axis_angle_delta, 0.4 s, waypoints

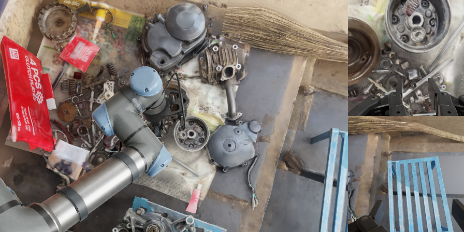R 370 -459 446, 50 1 -87, 2 -100 -1, 88. L 453 171 105, -19 -15 -97, -93 -30 22, 35. Camera 265 75 1532, 16 4 -99, 27 -96 0

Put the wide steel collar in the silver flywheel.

left position: -0.6 1.9 -0.2; rotation: -0.58 -0.31 0.75 3.5; gripper: 3.5
